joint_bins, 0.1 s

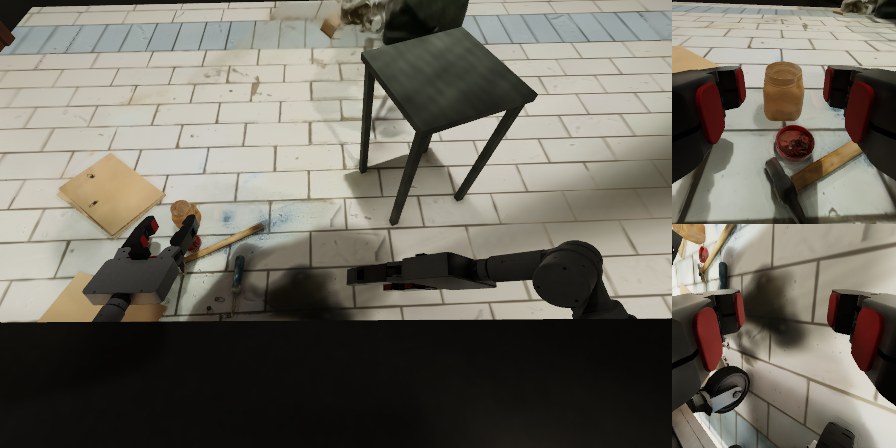R joints 98 -88 63 102 33 -77 -151, 428 -94 150, 21 61 -76, 8 -79 -61, 106. L joints -62 -78 102 -89 -56 -15 43, 629 490 112, 93 -2 -36, -2 -100 0, 106. Torso joints 27. Base. Camera 136 -2 941, 51 0 -86, -1 -100 0

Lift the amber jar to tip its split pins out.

done
